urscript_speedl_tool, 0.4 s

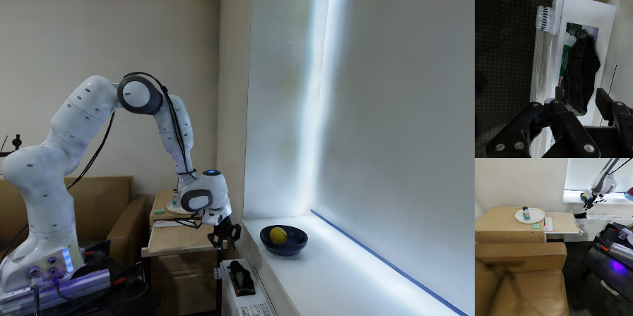R -26 517 900, 19 97 16, 92 -23 32, 42. Camera 586, 0 15 99, 100 -2 0

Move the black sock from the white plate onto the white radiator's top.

speedl(in_tool([-0.001, 0.001, 0.001, 0.00, 0.00, 0.00]), a=5)
rq_move(129)
